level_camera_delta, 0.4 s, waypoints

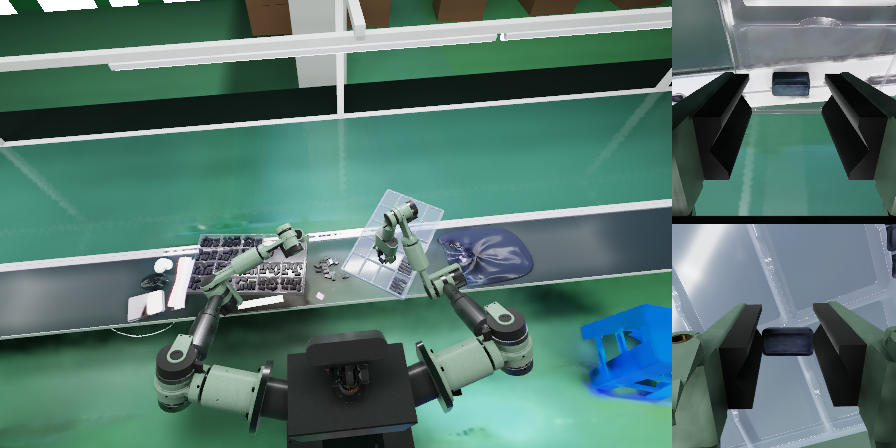R 168 1290 709, 3 99 11, 67 6 -74, 25. L -202 1298 806, 1 90 43, -100 0 2, 37. Camera 1361, -2 83 56, 100 3 0

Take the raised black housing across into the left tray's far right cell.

R482498510497502503495 L497503500500500501502
